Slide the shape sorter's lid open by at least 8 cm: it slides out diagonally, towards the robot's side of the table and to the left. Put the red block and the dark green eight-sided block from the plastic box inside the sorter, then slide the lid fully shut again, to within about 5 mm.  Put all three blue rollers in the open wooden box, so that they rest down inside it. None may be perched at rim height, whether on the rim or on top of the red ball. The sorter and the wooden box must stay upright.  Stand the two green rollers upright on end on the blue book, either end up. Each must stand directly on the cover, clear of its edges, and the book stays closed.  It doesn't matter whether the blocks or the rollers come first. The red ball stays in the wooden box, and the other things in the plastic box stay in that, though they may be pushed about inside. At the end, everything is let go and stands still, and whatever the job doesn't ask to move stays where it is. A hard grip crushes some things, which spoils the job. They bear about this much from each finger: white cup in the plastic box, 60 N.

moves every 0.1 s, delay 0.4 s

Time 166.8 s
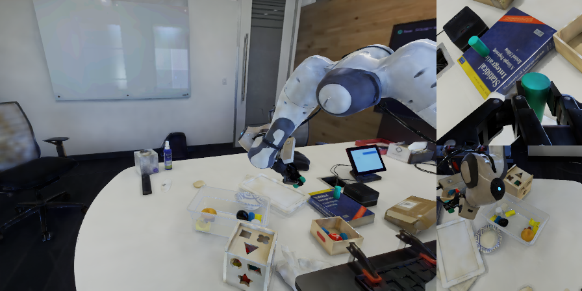C520 R601621472581559504476539411029e582506383

R538509509494486490490
R540510510493484489490
R534507509494486491490
R536510509493485490490
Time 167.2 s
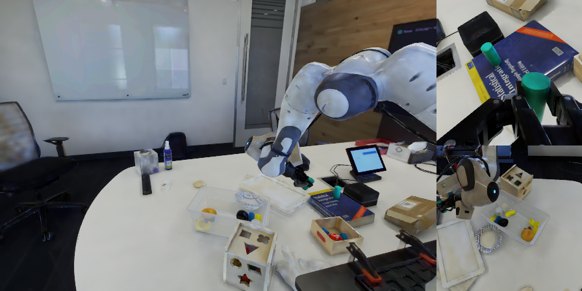C520 R612624474586551509491532406029e582508384

R538511510492484489490
R532508509494486491490
R534510509494486491490
R532510509494486491490
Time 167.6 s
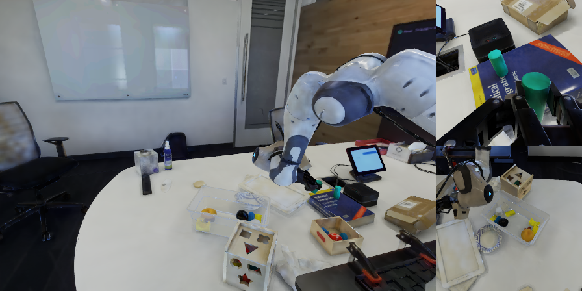C520 R623628476589543516506524403029e581512385

R531509509494487492490
R523506507496490494490
R519504506496491495490
R516502506497492496490
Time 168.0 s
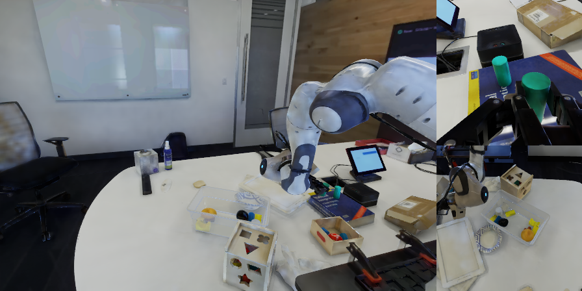C520 R633632478590536524521514403029e581516386

R515501506497492496490
R514501506498493497490
R513500505498493498490
R511500505499494498490
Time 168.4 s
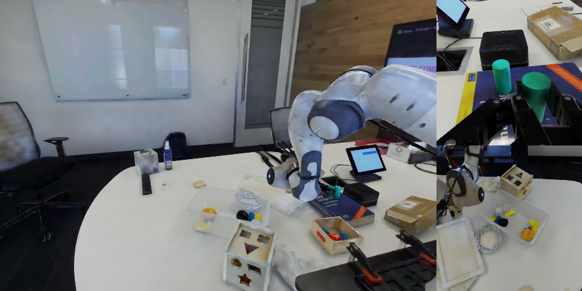C520 R639635479590531529529506405029e580520387

R511500504499494498490
R510500504499494498490
R509499504499495499490
R507498503500496499490
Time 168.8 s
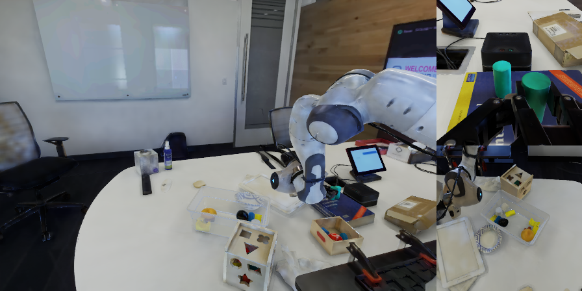C520 R643637480590529533534502406029e580522387

R504496503501497500490
R502495503501497501490
R501495503501497501490
R501495503501497501490
